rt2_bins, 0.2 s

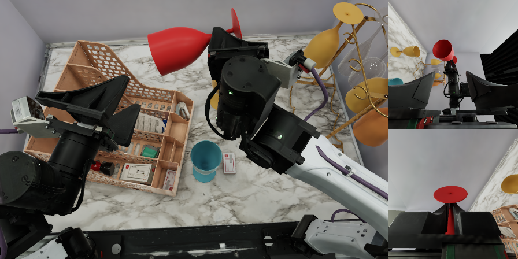R 368 -77 431, 98 -18 -4, -8 -22 -97, 10. L 238 99 439, 95 -31 2, -2 -1 100, 86. Camera 17 -9 797, 40 -1 -92, -5 -100 -1

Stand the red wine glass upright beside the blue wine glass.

0 126 133 129 136 125 132 255 135 126 128 127 128 128 0
